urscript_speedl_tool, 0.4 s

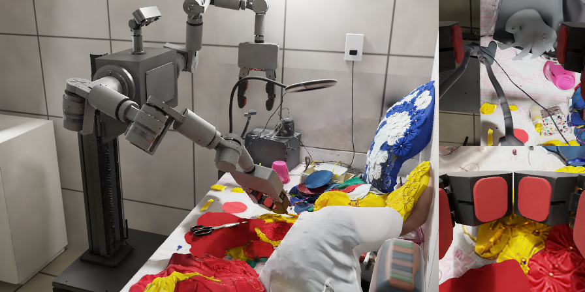R 213 864 1666, 39 78 48, 78 0 -63, 1. L 168 601 2187, -2 100 -3, 95 1 -31, 106. Camera 890, 0 34 94, 100 0 0

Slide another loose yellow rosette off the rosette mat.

speedl(in_tool([0.003, 0.005, 0.009, 0.00, 0.00, 0.00]), a=5) # right
rq_move(255) # right
speedl(in_tool([0.000, 0.000, 0.000, 0.00, 0.00, 0.00]), a=5) # left
rq_move(0) # left
